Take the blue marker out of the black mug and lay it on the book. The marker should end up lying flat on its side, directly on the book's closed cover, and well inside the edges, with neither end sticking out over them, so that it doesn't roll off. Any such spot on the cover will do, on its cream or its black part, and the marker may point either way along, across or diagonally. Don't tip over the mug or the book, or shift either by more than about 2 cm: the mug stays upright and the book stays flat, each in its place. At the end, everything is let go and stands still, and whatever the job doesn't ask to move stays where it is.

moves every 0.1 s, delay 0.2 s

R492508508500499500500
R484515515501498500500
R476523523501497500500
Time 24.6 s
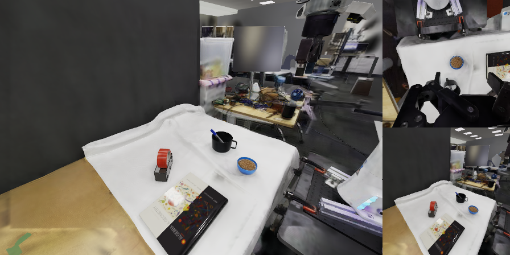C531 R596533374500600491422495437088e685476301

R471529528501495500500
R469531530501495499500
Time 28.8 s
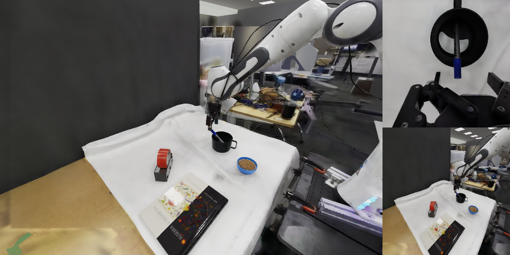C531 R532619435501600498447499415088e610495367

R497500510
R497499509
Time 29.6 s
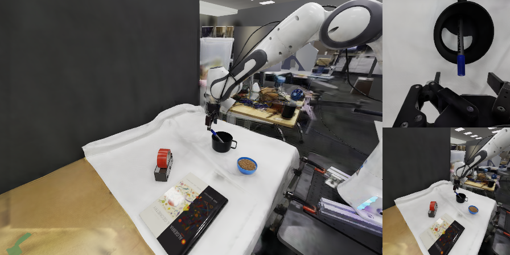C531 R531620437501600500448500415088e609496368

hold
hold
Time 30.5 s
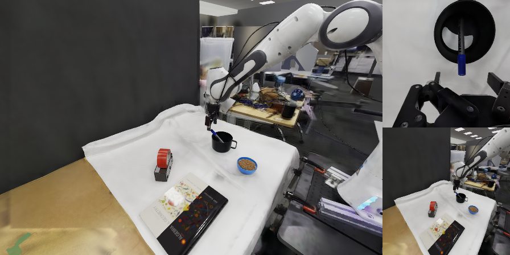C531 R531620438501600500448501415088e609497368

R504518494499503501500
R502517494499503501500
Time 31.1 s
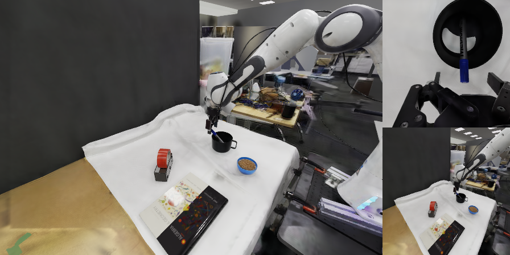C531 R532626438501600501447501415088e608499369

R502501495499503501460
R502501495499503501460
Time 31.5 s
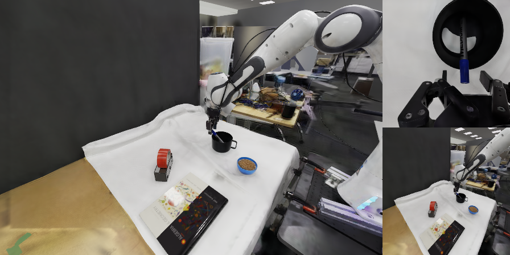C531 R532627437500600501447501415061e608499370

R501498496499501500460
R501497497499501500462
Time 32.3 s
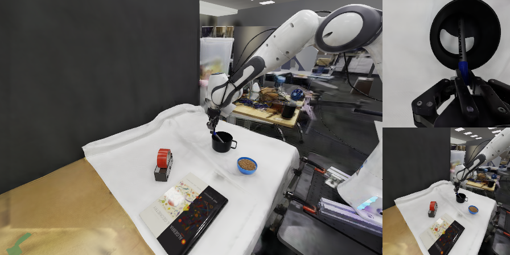C531 R532627437499600500445500417018e608499369

hold
hold
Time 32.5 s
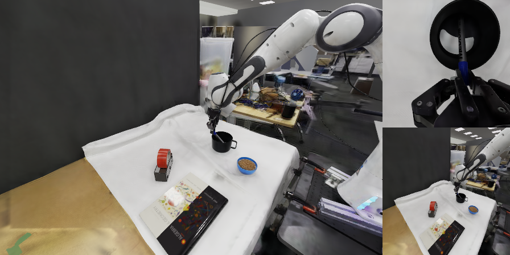C531 R532627437499600500445500417018e608498369

R497491502499499498490
R493482505498499497490
R487465505497499494490
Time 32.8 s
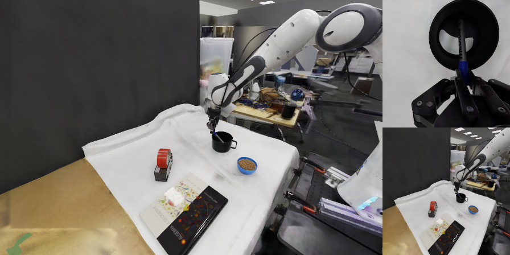C531 R532627436499600500445499417018e608498369

R482451506495499492490
R478439501494500489490
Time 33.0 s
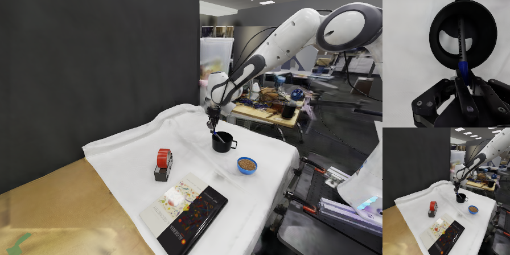C531 R532624436501600498445499417018e608498369

R477432496493500486490
R481452497495500489490
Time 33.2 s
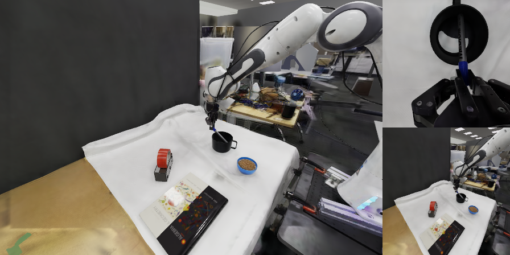C531 R530617436504600495445498416018e608498369

R485475502499501493490
R490498507501501495490
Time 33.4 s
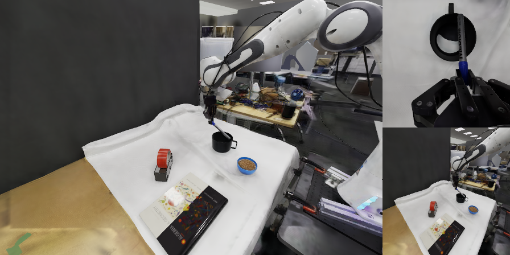C531 R528606434510599490446497416018e608497368

R494510509501502496490
R495513509502502496490
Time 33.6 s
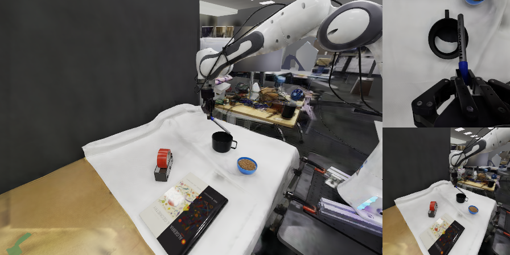C531 R526599433512599488446497416018e607498367

R495510509502502497490
R495506509503501498490
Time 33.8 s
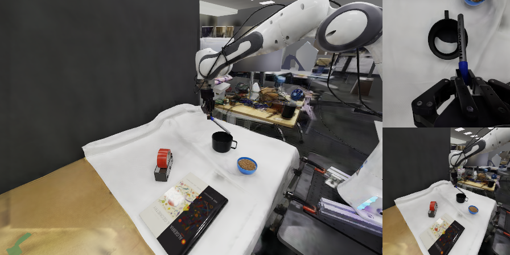C531 R526600433513598488446497416018e607499368

R494501507
R496497505
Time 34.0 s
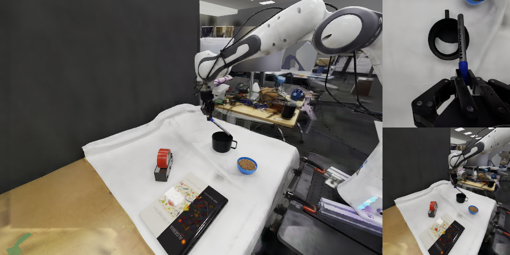C531 R526603433515598488445498416018e605500369

R498495502
R500496501
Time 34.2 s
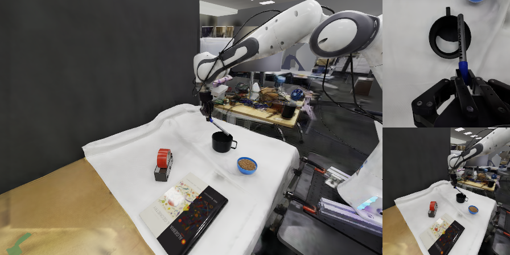C531 R525604434515598488445499416018e605502369

R502498500
R503499499
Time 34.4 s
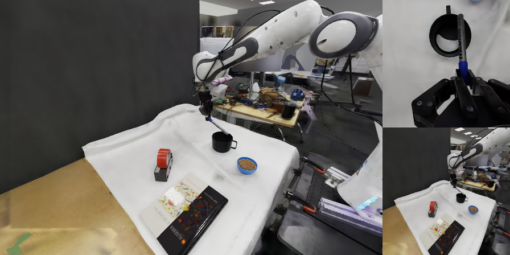C531 R524603435515598490445500416018e604502369

R503500499
R502500498
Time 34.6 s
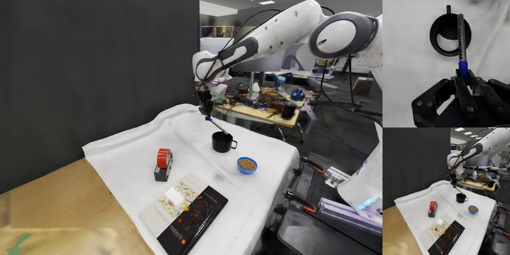C531 R524602435515598490445500417018e604502369

R502500498
R502500498
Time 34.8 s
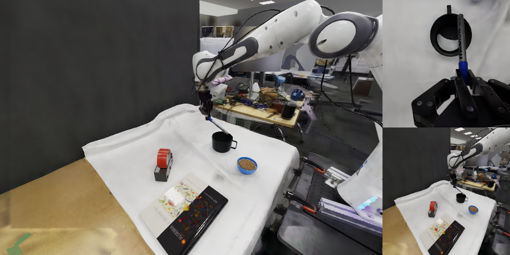C531 R524602435515598490445500417018e604502369

R502500498
R502500498
R502500498
R501499498
R501499499
R500498499
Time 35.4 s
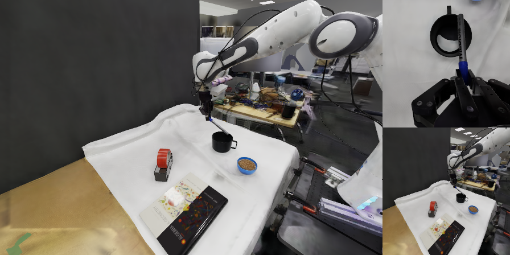C531 R525603435515598490445500417018e604502369

hold
hold
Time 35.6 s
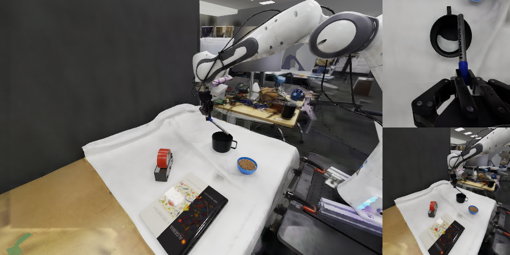C531 R525603435516598490445500417018e604502369

hold
hold
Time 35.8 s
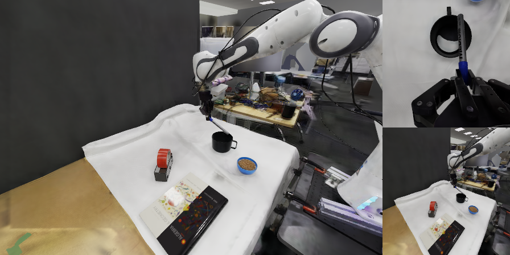C531 R525602435515598490445500417018e604502369

hold
hold
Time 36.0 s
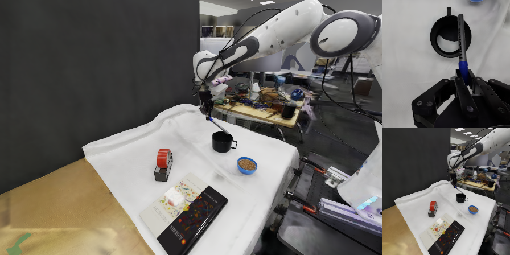C531 R525602435516598490445500417018e604501369

R495502488499503499490
R491502475498506498490
R487503462496511496490
R485504452495515494490
R487504452494516494490
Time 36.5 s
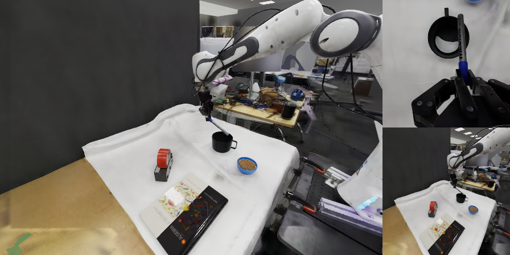C531 R524603432516598489443500418018e604501368

R487505452493519493490
R487507453492521493490
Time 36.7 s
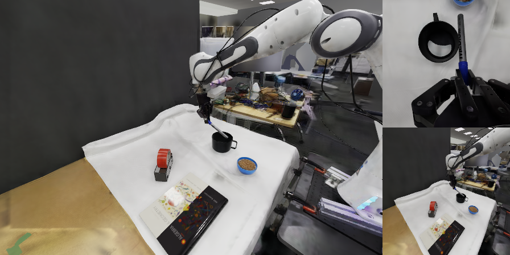C531 R522603425518597486438500421018e602501366

R489507464493518494490
R487510464492519494490
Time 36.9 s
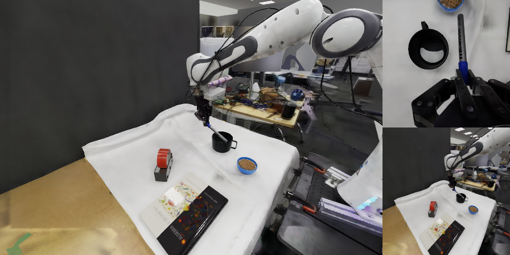C531 R520604418520596482432500426018e601501364

R485512462490521494490
R487510471492517495490
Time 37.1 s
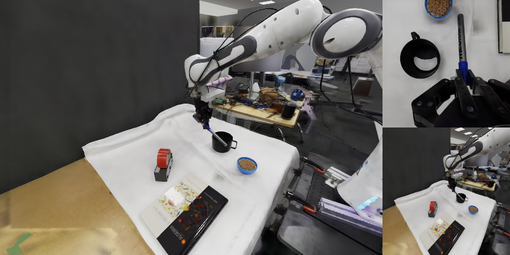C531 R519604413521596479428500431018e601502364

R485510470491518495490
R483510467491520495490
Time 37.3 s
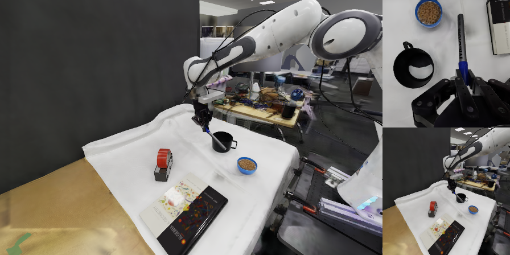C531 R518606406521594473421500439018e600502363

R480511461489524495490
R479513457488525494490
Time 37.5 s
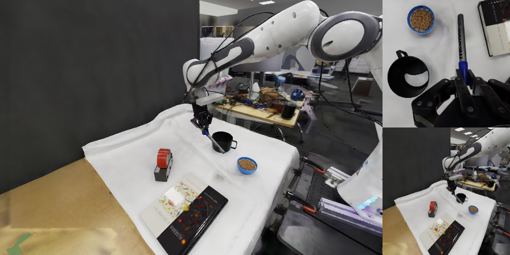C531 R517607402520593468416500446018e599503363

R480515456488525494490
R482516455488526495490
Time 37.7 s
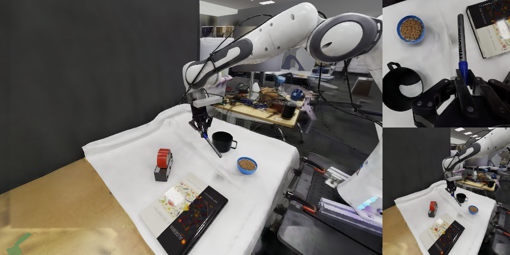C531 R515608396518591462411499455018e598504363

R483516455488526496490
R482517455489527497490
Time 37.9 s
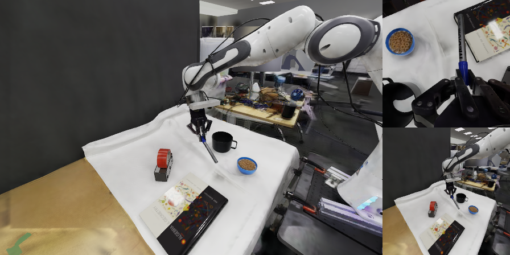C531 R512610390516588455406499466018e598505363

R481518456490527498490
R482518455491527499490
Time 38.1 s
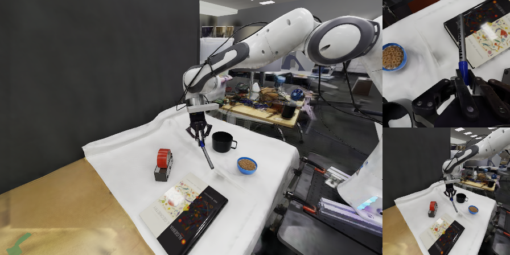C531 R510612383512585448403500477018e597505363

R487512467494521499490
R489511467496520499490
